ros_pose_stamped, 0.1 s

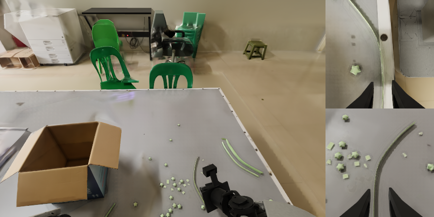R 450 -109 63, 65 26 -72, 37 -93 1, 24. L 272 209 41, -1 -50 -87, -100 2 -1, 23. Base. Camera 157 57 693, 78 0 -63, 0 -100 1
right_pose: {position: {x: 0.4498, y: -0.1088, z: 0.0627}, orientation: {x: -0.910, y: -0.178, z: -0.368, w: 0.068}}
right_gripper: {position: 0.0239}
left_pose: {position: {x: 0.2720, y: 0.2091, z: 0.0407}, orientation: {x: 0.674, y: -0.692, z: 0.182, w: 0.182}}
left_gripper: {position: 0.0227}
base: {forward: 0.0000, left: 0.0000, turn_left: 0.000}

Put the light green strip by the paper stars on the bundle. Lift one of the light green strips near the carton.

right_pose: {position: {x: 0.4466, y: -0.1060, z: 0.0596}, orientation: {x: -0.908, y: -0.179, z: -0.373, w: 0.067}}
right_gripper: {position: 0.0246}
left_pose: {position: {x: 0.2721, y: 0.2091, z: 0.0408}, orientation: {x: 0.675, y: -0.692, z: 0.181, w: 0.182}}
left_gripper: {position: 0.0242}
base: {forward: -0.0003, left: 0.0000, turn_left: 0.001}
